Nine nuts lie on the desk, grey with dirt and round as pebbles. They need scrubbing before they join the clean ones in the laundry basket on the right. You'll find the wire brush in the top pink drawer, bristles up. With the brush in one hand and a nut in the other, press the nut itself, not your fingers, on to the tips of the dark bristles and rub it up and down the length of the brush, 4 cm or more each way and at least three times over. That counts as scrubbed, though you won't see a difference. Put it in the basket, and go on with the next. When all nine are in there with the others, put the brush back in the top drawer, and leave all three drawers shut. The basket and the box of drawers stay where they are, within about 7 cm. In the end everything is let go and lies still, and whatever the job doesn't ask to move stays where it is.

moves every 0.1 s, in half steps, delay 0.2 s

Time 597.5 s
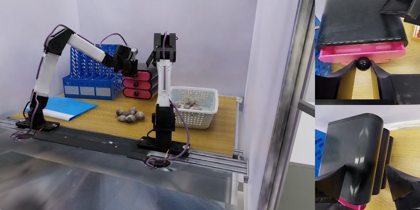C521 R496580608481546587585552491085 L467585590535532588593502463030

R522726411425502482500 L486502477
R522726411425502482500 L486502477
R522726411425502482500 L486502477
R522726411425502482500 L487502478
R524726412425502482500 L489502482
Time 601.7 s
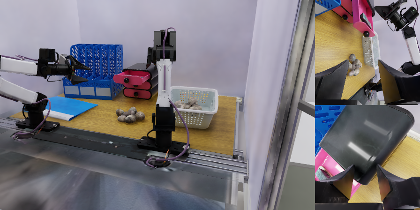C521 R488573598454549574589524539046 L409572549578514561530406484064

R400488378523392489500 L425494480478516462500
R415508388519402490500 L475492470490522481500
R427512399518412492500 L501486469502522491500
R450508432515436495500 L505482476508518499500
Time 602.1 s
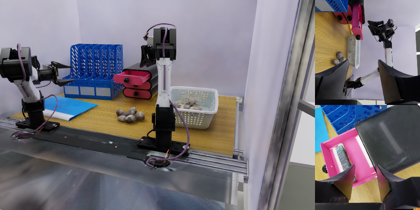C521 R477570586428546552562510577046 L390573551578503563501400504064

R469516460510456498500 L503492481506512500500
R481522476500472500500 L502496486503510500500
R485522481496482502500 L501498490502508501500
R486512485495486503500 L500502494
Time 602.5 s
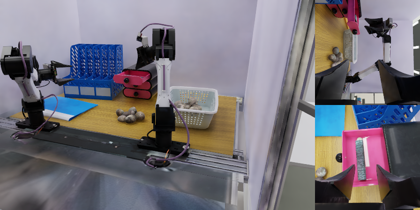C521 R472569578418545536540499592046 L391571548581500558499400502064

R486502485496490505500 L500502497
R485500487495490506500
R486500488495492506500
R488502489496494505500
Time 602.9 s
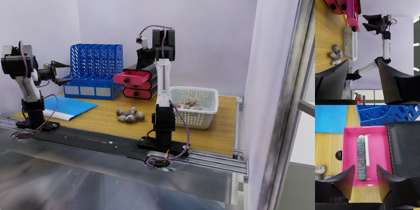C521 R471571577417547532535499594046 L391570547583500555499400501064

R489504491495496503500 L497498503
R492504493 L497498503
R495504496 L497496503
L500496503
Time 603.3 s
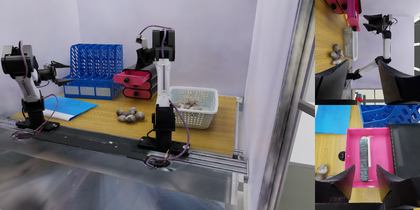C521 R470571576416545529533500594046 L391571547584500555499400501064

L500494503
R500496503 L500494503
R502496504 L499494502
R500496503 L500496500
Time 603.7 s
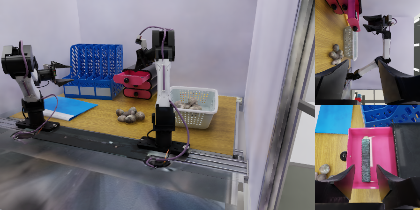C521 R470572575415545527532503595046 L391571547584500555499400502064

R500498503
hold
hold
hold
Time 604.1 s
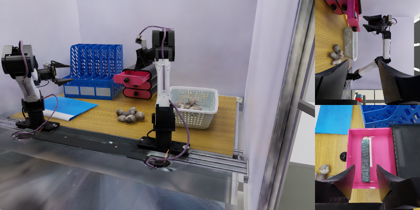C521 R470571575415545528532502595046 L391571547584500555499400501064

R498510506506500500500
R494520510508500499500
R489538509506500500500
R486550507
R487548502
R490546502
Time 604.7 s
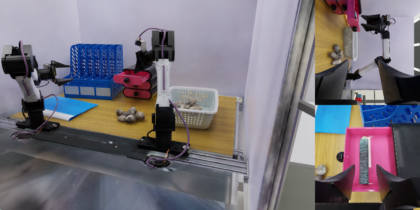C521 R469575576415545528531501595046 L391571547584500555499400501064

R496536499500502500500
R498522499498502499500
R500508500
R501508498
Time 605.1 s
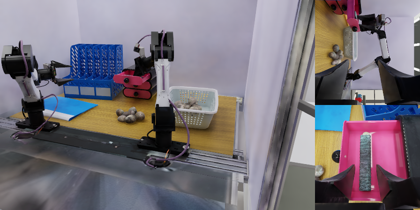C521 R467583576415545527531502595046 L391571547584500555499400501064

R500508497
R501508498
R503508497
R503508497
R503508497
R503506497
hold
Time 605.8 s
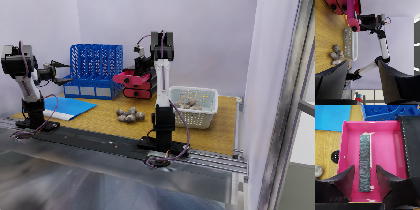C521 R466583576414544527531502595046 L391571547584500555499400501064

hold
R502496501
R500496500
R500494500
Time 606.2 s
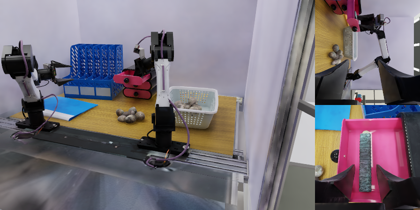C521 R467584576415545527531503595046 L391571547584500555499400501064

R500494500
R500494500
R500494500
R500494500
R500494500
R500494500
R500494500
R500494500
R500494500
R500494500
R500494500
R500494500
R500494500503500500460
R500494500503500500460
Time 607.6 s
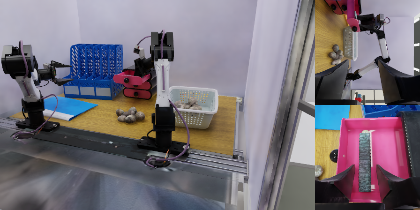C521 R467585576415545527531503595046 L391571547584500555499400501064

R500494500503500500466
R500496500502500501477
R500498500500500500477
R500500500500500500477
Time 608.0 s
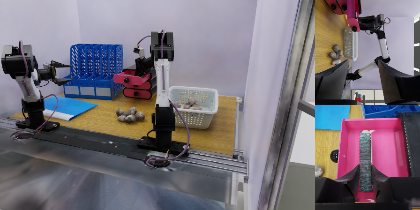C521 R467584576415545527532502595024 L391571547584500555499400501064

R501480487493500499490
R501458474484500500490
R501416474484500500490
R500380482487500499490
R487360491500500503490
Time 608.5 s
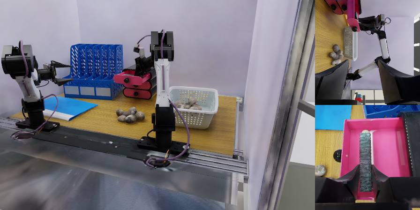C521 R467581575415546526532505595024 L391571547584500555499400501064

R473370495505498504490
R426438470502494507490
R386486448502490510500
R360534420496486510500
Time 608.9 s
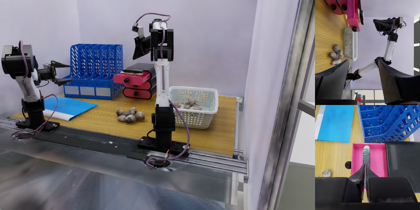C521 R465553575414541531531492595001 L391571547584500555499400501064

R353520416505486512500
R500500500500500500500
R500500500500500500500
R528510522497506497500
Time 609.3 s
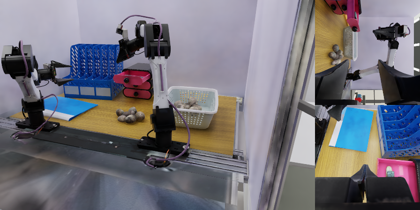C521 R443557559410540519520499598000 L391571547584500555499400501064

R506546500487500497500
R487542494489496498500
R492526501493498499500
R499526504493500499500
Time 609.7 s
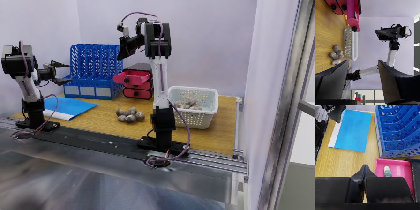C521 R446554560411539523523497597000 L391571547584500555499400501064

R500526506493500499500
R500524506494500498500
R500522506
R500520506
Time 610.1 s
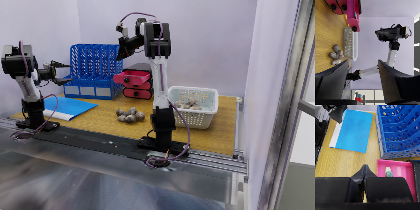C521 R445555560411539522522497597000 L391571547584500555499400501064

R531536516491500498540
R560548526488500495540
R598552552490504494538
R630544576494508495508
R616538574501510496505
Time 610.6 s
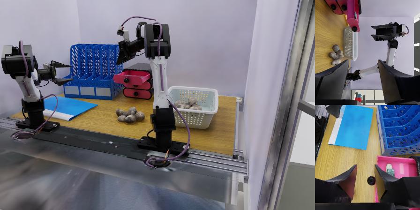C521 R449561562412543520523501597039 L391570547584500555499400501064

R588542558503508497500
R540540521498502499500
R510528506499498502500
R498510499
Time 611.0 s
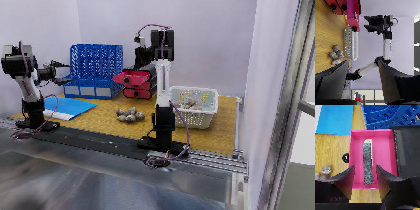C521 R469571575416547527533503595045 L391570547584500555499400501064

R498504499
R497498500
R497496500503496503500
R496496499
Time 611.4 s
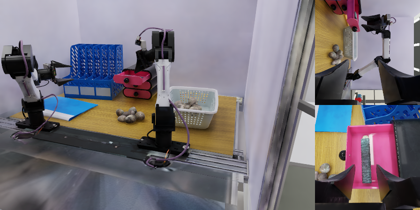C521 R470574575416548526532505594045 L391570547584500555499400501064

R496496499
R496496499
R496496499
R497496500
R497496500
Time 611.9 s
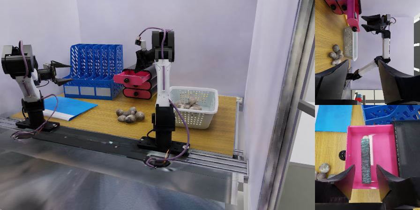C521 R470574575416547526532504595045 L391570547584500555499400501064

hold
R500494500
R500494500
R500494500
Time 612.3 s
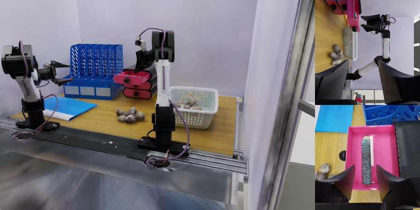C521 R469574575415546525531504595045 L391570547584500555499400501064

R500494500
R500494500
R502494501
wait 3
R500504497
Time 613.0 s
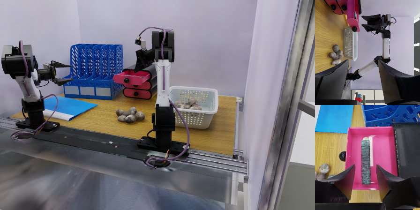C521 R469573576415546526531503595045 L391570547584500555499400501064

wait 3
R496510505507498501500
R491518511513496501500
R489534512511496502500
R489538512510498501500
R486536509510498501500
R485534505507498501500
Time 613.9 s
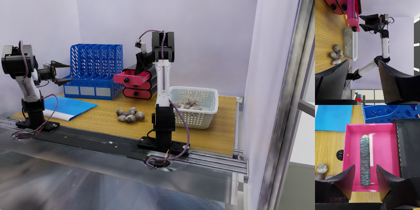C521 R469578576415546525530503595045 L391570547584500555499400501064

R486524501
R487516499504500501500
R492504501
R494494500
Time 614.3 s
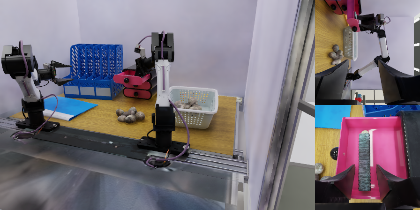C521 R468584576415546525529503596045 L391570547584500555499400501064

R496492499
R496492499
R497492497
R497492497
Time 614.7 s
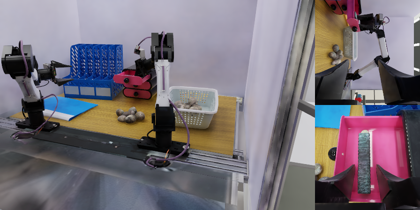C521 R467586576414545525529502596045 L391570547584500555499400501064

R497492497
R498492496
R501492496
R503492497
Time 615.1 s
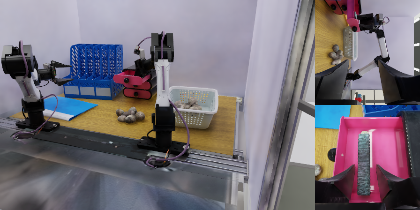C521 R467586576414545525529502596045 L391570547584500555499400501064

R501492498
R503492500
R503492500
R502496501
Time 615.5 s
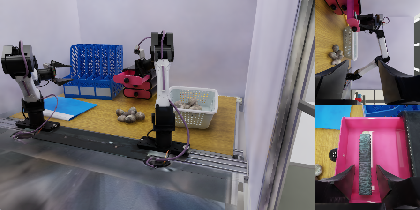C521 R466585576414544525529502596045 L391570547584500555499400501064

hold
hold
hold
R502502501498500499460
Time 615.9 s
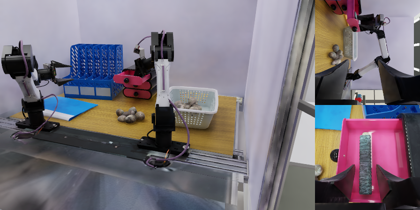C521 R467584576414544526529502596045 L391570547584500555499400501064

R502502501498500499460
R502500501500500500467
R500500503500500500477
R500500503500500500477
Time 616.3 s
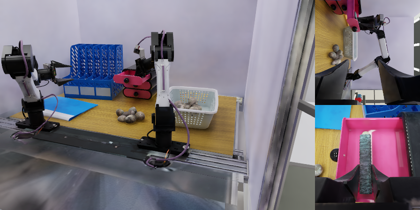C521 R467585576414545526530502595024 L391570547584500555499400501064

R500500503500500500477
R501478490493500499490
R501456477484500500490
R500414479484500500490
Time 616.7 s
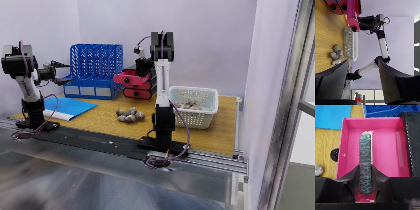C521 R467585576414545526530502595024 L391570547584500555499400501064

R499392483487500499490
R483380493499498502490
R467392501505498504490
R420450476505494510490
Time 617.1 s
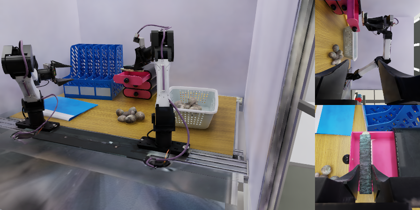C521 R467566575415545527530500595024 L391570547584500555499400501064

R381494457505490512490
R355528426502488513490
R346496421517488514490
R351484428527488518490
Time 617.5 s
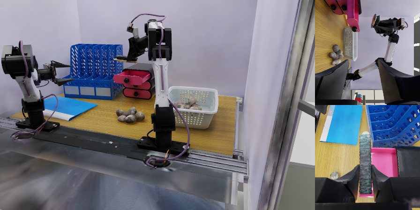C521 R456558568413543523526501597024 L391570547584500555499400501064

R358494437530488521490
R375528452524490518490
R390560462514492515490
R420564476508494509490
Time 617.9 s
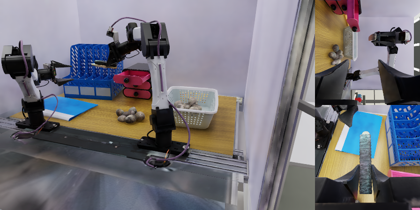C521 R434560553409539515516499599024 L391570547584500555499400501064

R445552481505496507490
R470526501506500505490
R485518508505502504490
R494512516505502504490
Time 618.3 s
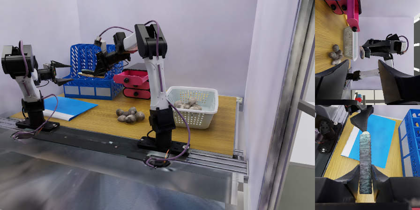C521 R419570543407536509509498600024 L391570547584500555499400501064

R495514514
R497514513
R495516512
R496516510
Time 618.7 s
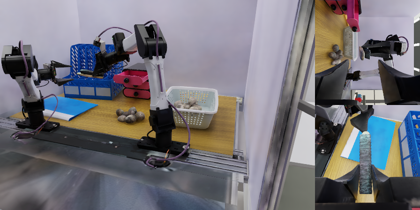C521 R418570543407535509509497600024 L391570547584500555499400501064

R498518506
R499516504
R499512502
R500508500
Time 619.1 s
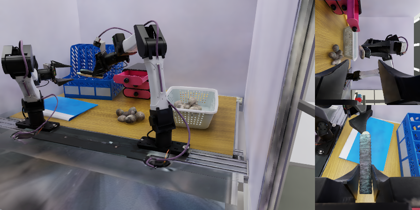C521 R417571544406533510509496599024 L391570547584500555499400501064

hold
hold
hold
L527502505502506501494
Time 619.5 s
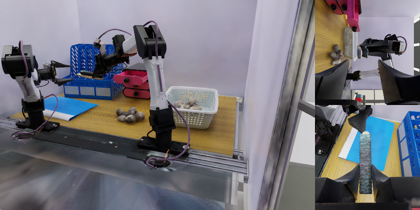C521 R417572544406534510509496600024 L391570547584500555499400501064

L553504512505514504494
L581504507505526504500
L589504511505530504500
L573502511506524505500
L560500510507520504500
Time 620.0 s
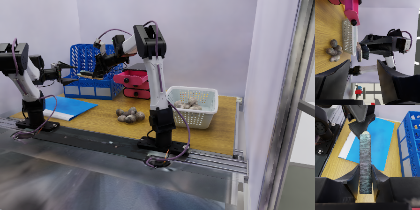C521 R417572544406534510509496600024 L400571546590501543500400503059

L539496507509512502500
L527494505507508501500
L514494505507504501500
L507494504507500501500
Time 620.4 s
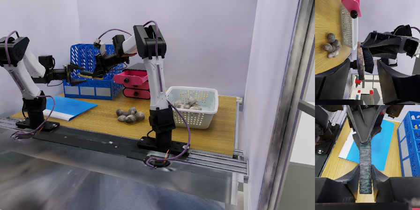C521 R417572544406534510509496600024 L409573546595503531501400505059

L503494505507498501500
L502496504507498501500
L503496503507500501500
L503496503
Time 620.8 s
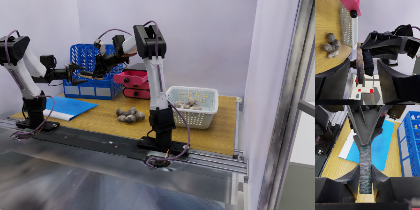C521 R417572544406534510509496600024 L410573546595503530502400505059

L503496503
L503496503
hold
hold
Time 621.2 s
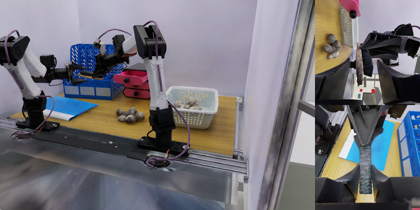C521 R417572544406534510509496600024 L410573547595503530502400502059

hold
hold
L500500500498500499460
L500500500498500499460
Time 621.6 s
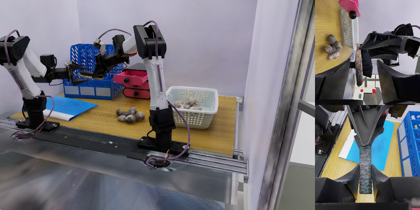C521 R417572544406534510509496600024 L411572547595502530502400501059

L498500499498500499460
L498498499497500500469
L498498499497500500469
L498498499497500500469
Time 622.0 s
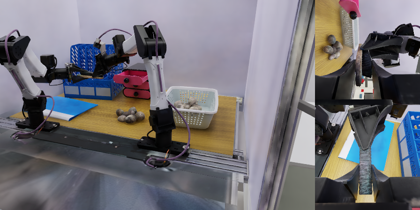C521 R417572544406533510509496600024 L411573547595502530502400501033

R500500500498500499521
R500500500500500500521
R500500500501500498519
hold
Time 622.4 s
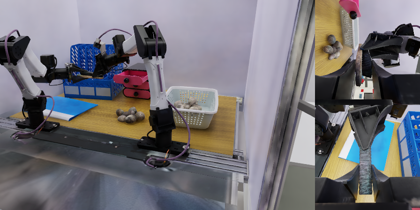C521 R417572544406534510509497600033 L411573547595503530502400501033

hold
R499496504
R499496504
R527482505492520491500
